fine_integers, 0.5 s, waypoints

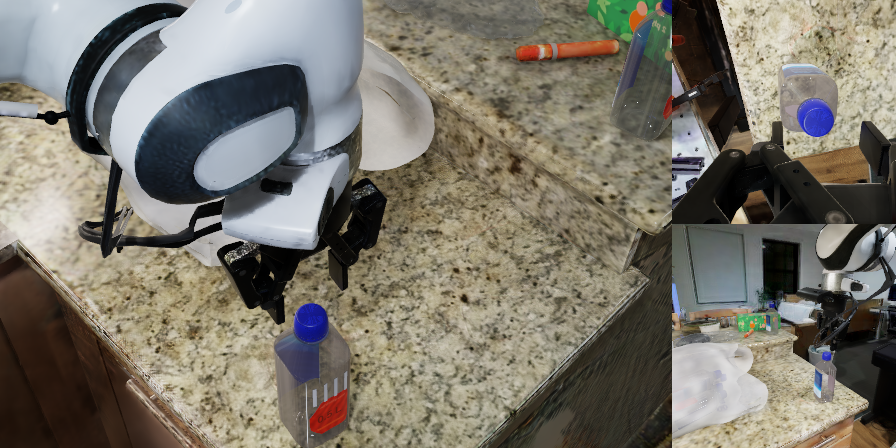R 341 6 213, 3 3 -100, 95 -31 2, 56. Camera -20 -320 845, 52 42 -75, 63 -77 0
34081,633,21327,-25391,-18394,-553,5614

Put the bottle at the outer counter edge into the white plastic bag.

34225,438,17184,-25147,-18842,-13,5620
